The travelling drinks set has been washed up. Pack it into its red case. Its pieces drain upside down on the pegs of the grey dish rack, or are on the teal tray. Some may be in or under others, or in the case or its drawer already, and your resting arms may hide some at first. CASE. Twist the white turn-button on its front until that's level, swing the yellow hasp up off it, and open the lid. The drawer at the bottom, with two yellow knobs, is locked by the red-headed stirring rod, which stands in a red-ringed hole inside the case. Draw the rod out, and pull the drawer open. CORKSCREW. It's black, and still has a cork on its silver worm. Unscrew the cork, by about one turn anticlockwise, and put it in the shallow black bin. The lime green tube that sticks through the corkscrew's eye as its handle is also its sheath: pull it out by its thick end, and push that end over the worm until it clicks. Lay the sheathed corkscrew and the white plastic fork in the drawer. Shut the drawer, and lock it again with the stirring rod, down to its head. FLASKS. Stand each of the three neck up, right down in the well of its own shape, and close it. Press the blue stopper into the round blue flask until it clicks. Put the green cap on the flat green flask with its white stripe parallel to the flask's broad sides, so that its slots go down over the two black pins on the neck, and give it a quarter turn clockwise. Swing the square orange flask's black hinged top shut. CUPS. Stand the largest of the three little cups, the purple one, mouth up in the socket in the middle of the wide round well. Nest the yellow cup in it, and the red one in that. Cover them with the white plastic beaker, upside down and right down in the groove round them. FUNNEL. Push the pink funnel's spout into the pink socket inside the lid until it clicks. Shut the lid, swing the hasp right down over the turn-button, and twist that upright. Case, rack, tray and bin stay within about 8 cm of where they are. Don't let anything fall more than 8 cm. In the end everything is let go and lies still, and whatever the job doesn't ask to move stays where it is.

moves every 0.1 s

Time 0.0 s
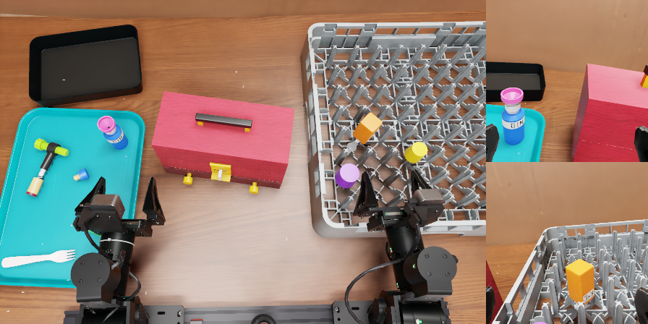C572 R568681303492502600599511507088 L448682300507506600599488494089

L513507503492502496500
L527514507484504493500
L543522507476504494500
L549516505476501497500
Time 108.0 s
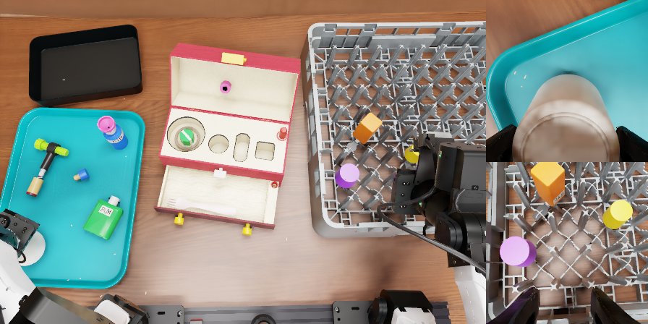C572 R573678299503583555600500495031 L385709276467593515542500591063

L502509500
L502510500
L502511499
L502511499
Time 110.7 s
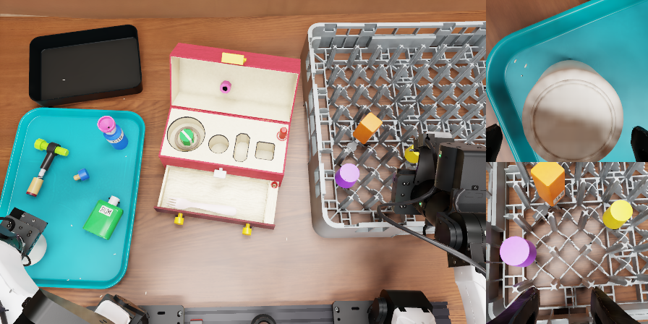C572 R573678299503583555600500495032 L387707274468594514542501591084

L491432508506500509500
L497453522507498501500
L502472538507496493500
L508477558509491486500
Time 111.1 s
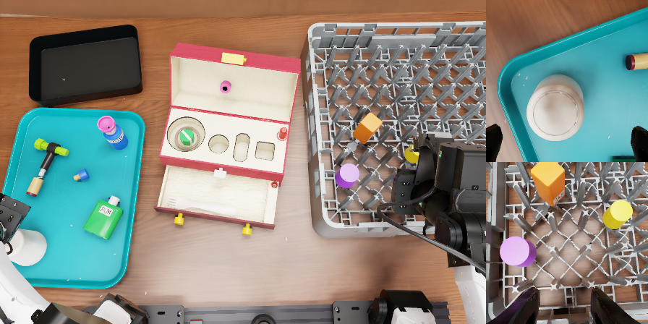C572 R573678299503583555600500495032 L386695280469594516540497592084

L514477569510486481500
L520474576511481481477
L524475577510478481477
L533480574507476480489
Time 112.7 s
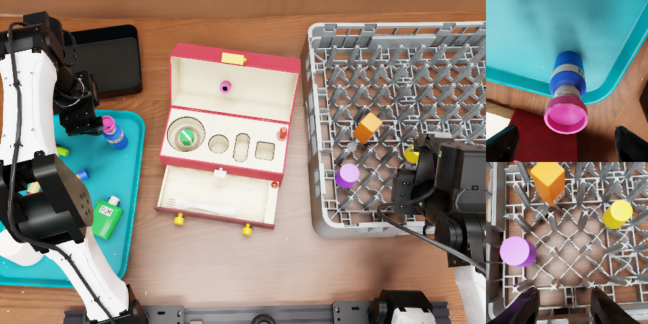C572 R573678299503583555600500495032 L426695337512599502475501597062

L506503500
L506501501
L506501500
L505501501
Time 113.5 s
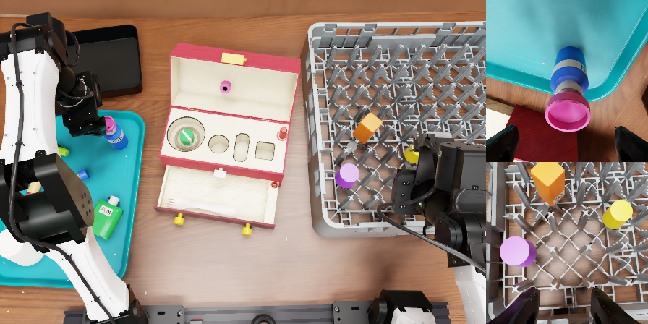C572 R573678299503583555600500495032 L427695337513599502474502597062

hold
L501503500501500499500
L501506501
L502506500502500498500
L502504500503500499500
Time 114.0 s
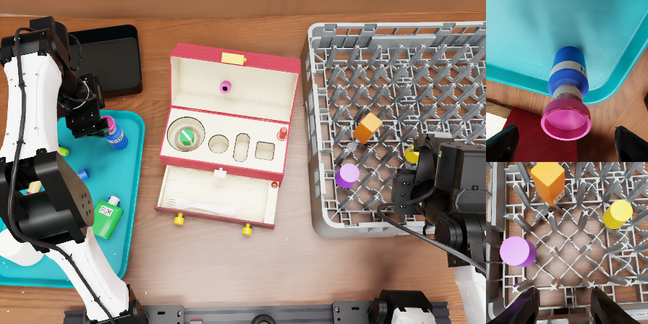C572 R573678299503583555600500495032 L428699337515599502474502597062

L502503499503500499500
L501498499503500499500
L501496500503500500500
L500495501504500500500
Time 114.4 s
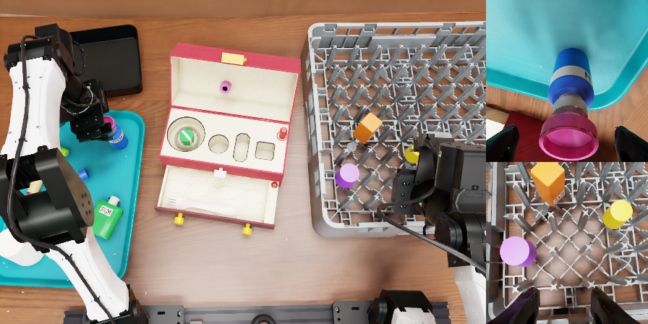C572 R573678299503583555600500495032 L428703337516599502474503596062

L500495500504500500500
L500495500503500501500
L499495500504500501500
L499494501504500501500
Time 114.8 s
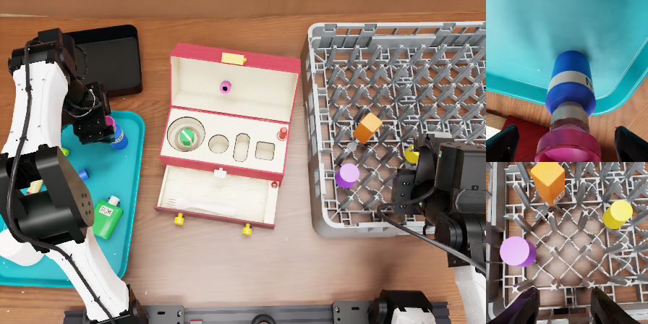C572 R573678299503583555600500495032 L429705337517599502474503596062

L499492500503500501500
L499488501504500501500
L499488502504500501500
L499488501504500501500
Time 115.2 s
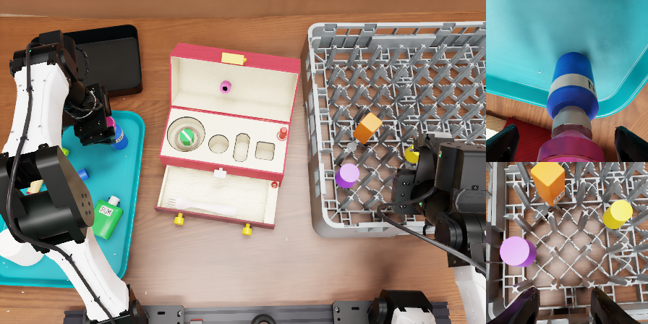C572 R573678299503583555600500495032 L429706337517599502474503596062

L499487501504500501500
L499489501503500501500
L499492501
L499497501
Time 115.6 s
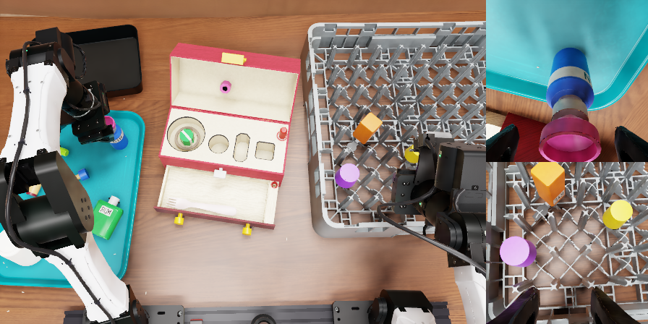C572 R573678299503583555600500495032 L429703337516599505474500596062

hold
L499499501500500500469
L499499501500500500469
L499499501500501500485
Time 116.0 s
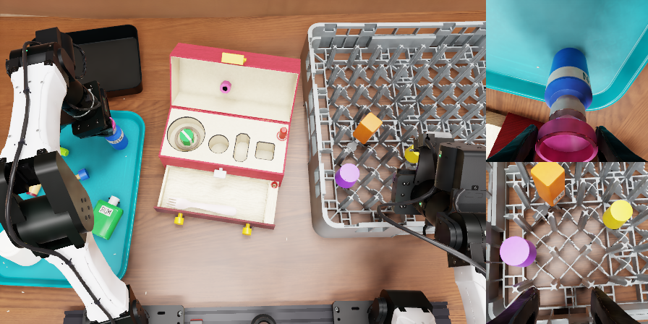C572 R573678299503583555600500495032 L429703337516599505474500596036

L499499502501501500495
L500499502501501500495
L500499502501501500495
L500499501500500500505
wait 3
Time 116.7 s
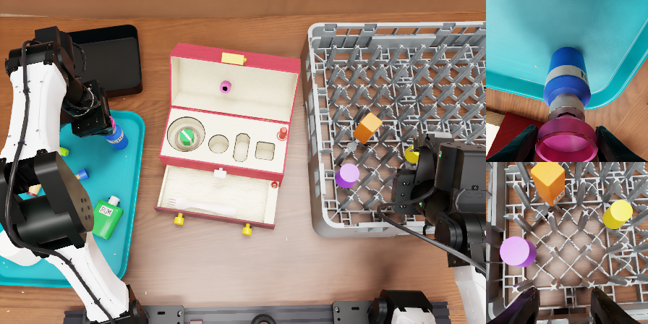C572 R573678299503583555600500495032 L429703337516599506474499596036

hold
L499487503501500501500
L499473506502500501500
L503461509506505503500
L508458510508510505500
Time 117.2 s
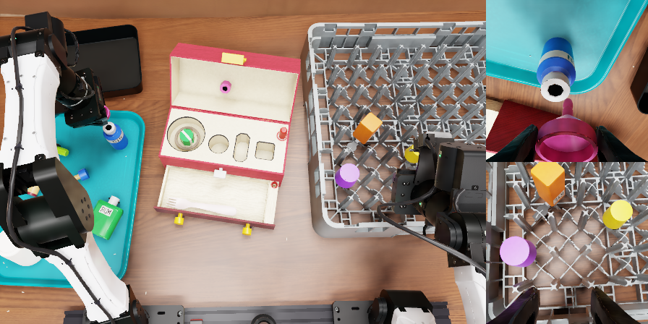C572 R573678299503583555600500495032 L429693340515598509475494597036

L525471512514523510500
L538481517521534516500
L549484516526540520500
L551485509525541523500
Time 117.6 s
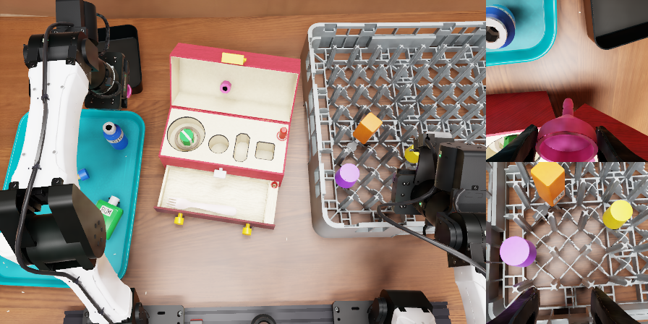C572 R573678299503583555600500495032 L444684349509594534511465593036

L550481505526539524500
L550478502528538525500
L554482495528537527500
L557489489528537529500
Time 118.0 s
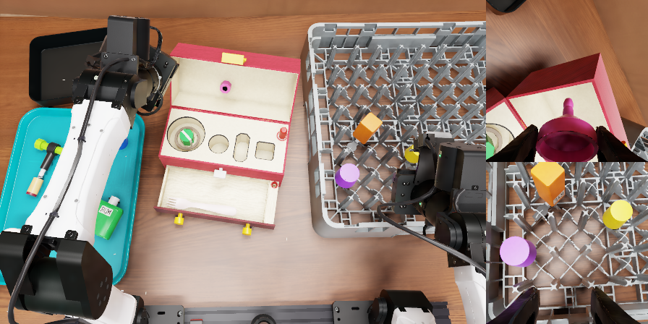C572 R573678299503583555600500495032 L465673352512575565555441559036

L554518482520534530500
L549543479514531531500
L537569480504525528500
L528581482498521526500
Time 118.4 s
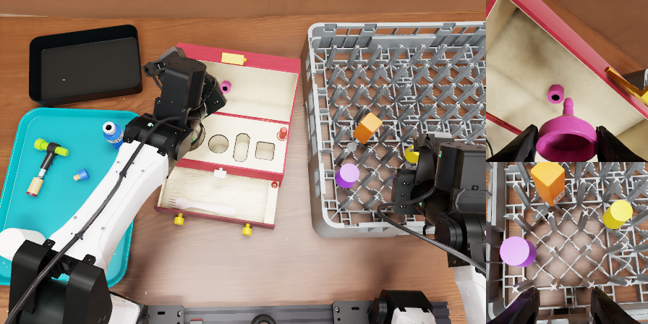C572 R573678299503583555600500495032 L485682347520565574582448523036

L516571495497513520500
L508566504496508515500
L501545512498503510500
L498531516499501506500
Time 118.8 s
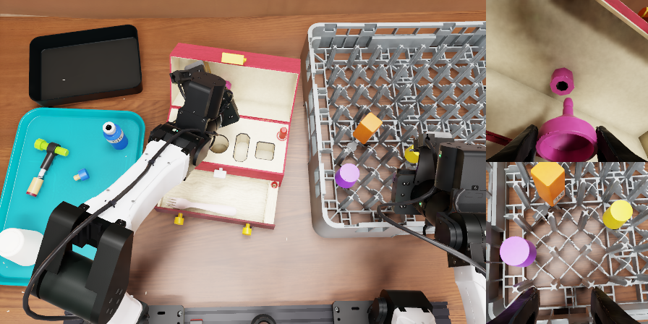C572 R573678299503583555600500495032 L490696350520567571589457515036

L497520511499500505500
L497512508500500503500
L498505506
L497504505
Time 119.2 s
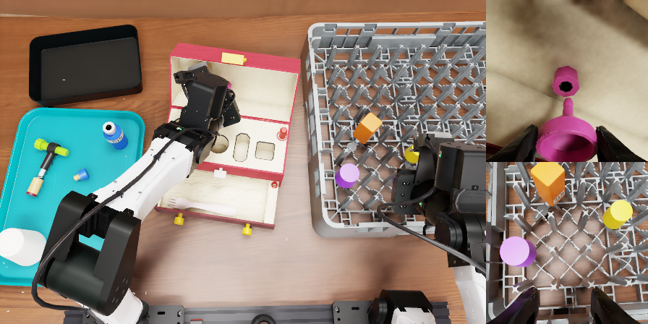C572 R573678299503583555600500495032 L490699351520568571590459514036

L497505504
L497505504
L497505504
L496504502
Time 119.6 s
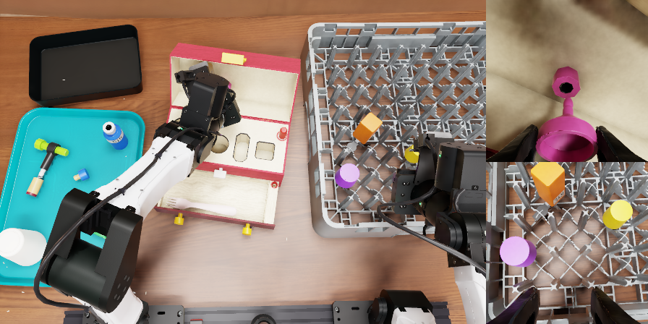C572 R573678299503583555600500495032 L491700351520568571591460513036

L497502502
L497500502
L498500501
hold
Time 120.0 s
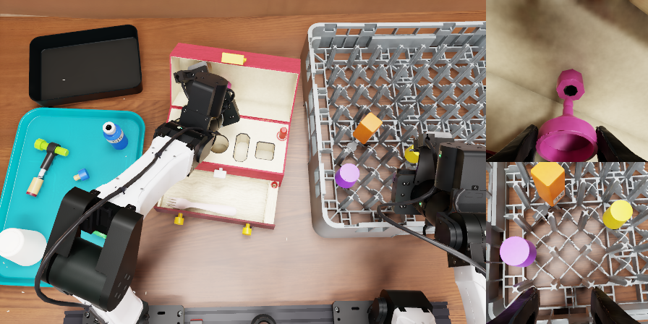C572 R573678299503583555600500495032 L490700352519568571591460514036

hold
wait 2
L501501503
L502502505
L503504506
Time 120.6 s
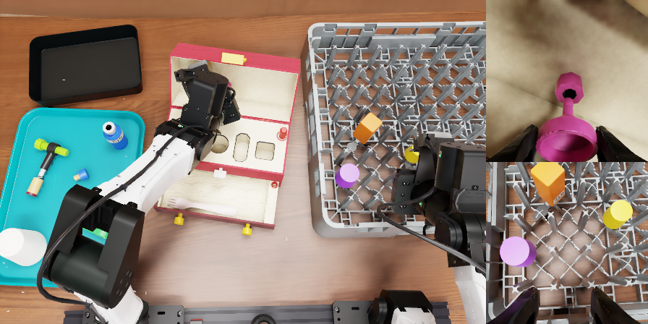C572 R573678299503583555600500495032 L490701353519568571591460514036

L502504506
L501503504
hold
hold
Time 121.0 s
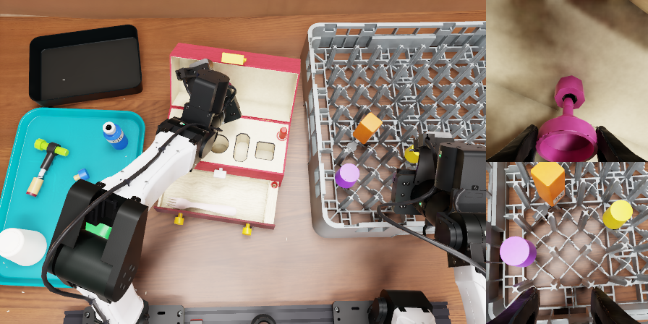C572 R573678299503583555600500495032 L490702354518568571591461514036

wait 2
L501501501
L502502502
L502504504
L502505505
L501505506
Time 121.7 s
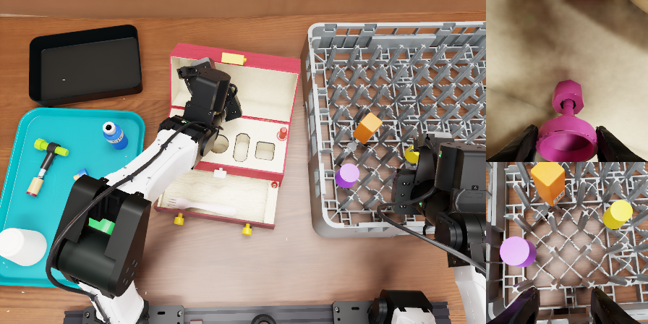C572 R573678299503583555600500495032 L491703356518568571591461514036

L501505507
L501504506
L501504506
L501505506
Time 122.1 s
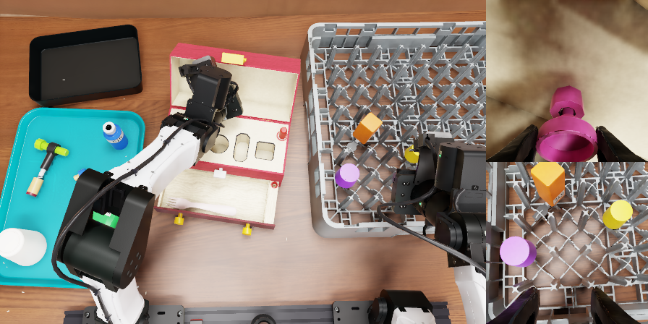C572 R573678299503583555600500495032 L491704358518568571591461514036

L501504506
L500503504
L500500500
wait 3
L500500500500500500516
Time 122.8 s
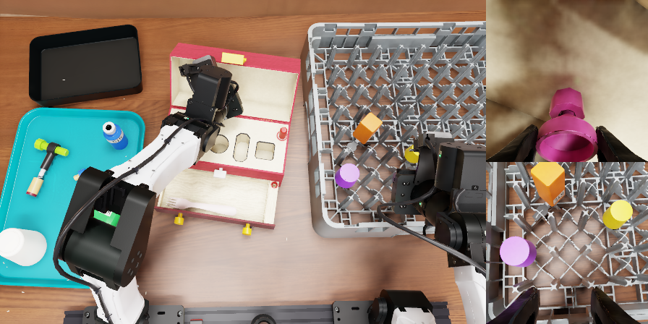C572 R573678299503583555600500495032 L491704358518568571591461514039

L500500500500500500516
L500501500500500500510
L499502499
L499502499
L500502499
L500502499
L500502499
L497495486
L494487474
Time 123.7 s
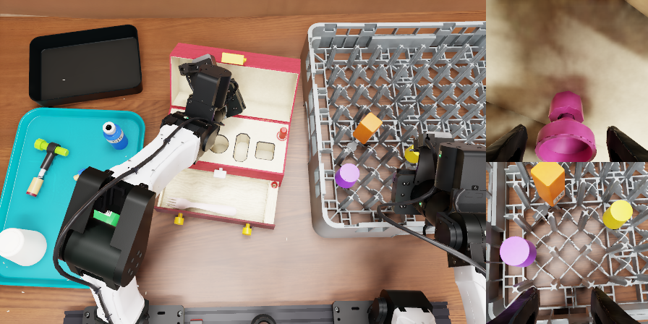C572 R573678299503583555600500495032 L491704358518567571591460514051

L493479462
L495472457
L496471463
L498475467
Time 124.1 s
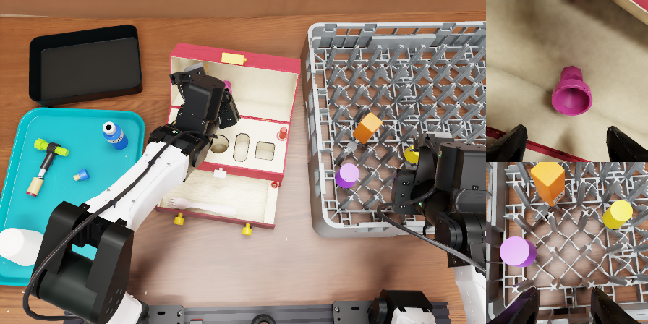C572 R573678299503583555600500495032 L488696348518567572591461513051

L479487475498500504537
L461495480497502509537
L442498480496505514518
L430498476496509518500
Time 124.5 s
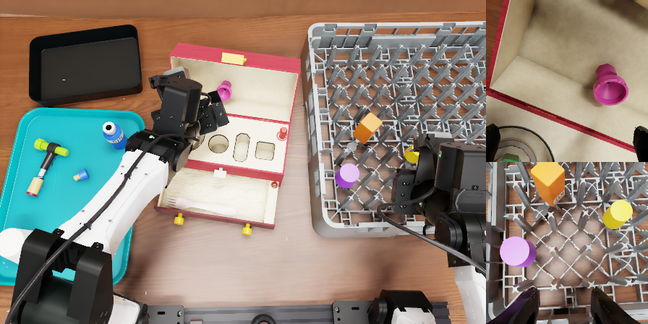C572 R573678299503583555600500495032 L474694343511572569594471516087

L430501468494513520500
L435505463493517520500
L441514457490519519500
L445520453487520518500
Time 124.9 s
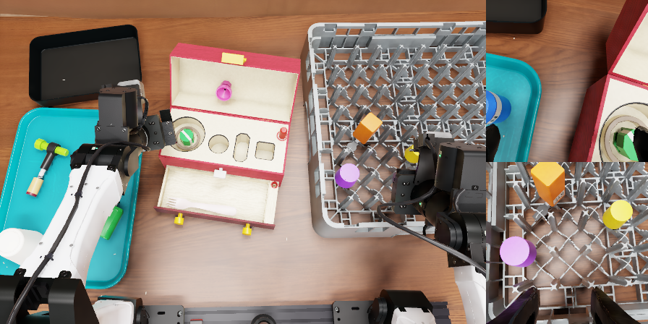C572 R573678299503583555600500495032 L448696333501580560599492510087

L451524447485522515500
L456525444485523512500
L464524438485525508500
L471523435486526506500
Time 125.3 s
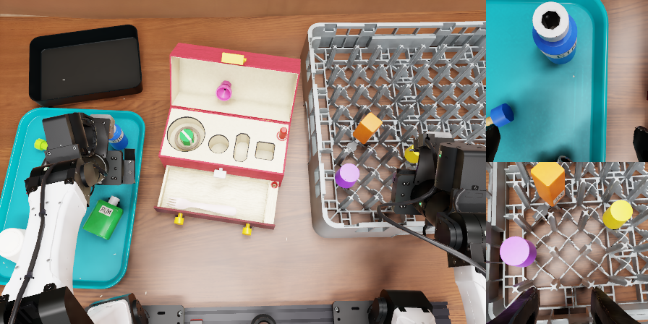C572 R573678299503583555600500495032 L429705314499590543600504495087

L479519431489527502500
L485517428491528500500
L496514432495529497500
L506513438499529496500
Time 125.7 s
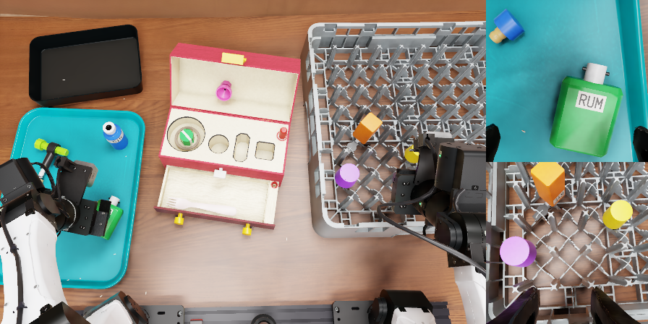C572 R573678299503583555600500495032 L420710291506595529597501476087

L510517465502524496500
L510522489504518498500
L511518500503512497500
L512512497501507496500
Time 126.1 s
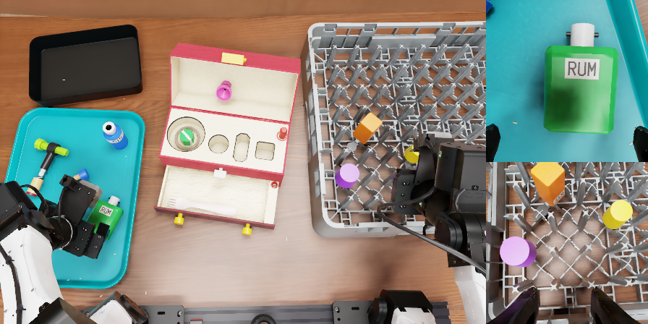C572 R573678299503583555600500495032 L420715286511595529592501461087

L512506497501504496500
L511504497502502496500
L510504497501501496500
L510504496501501496500
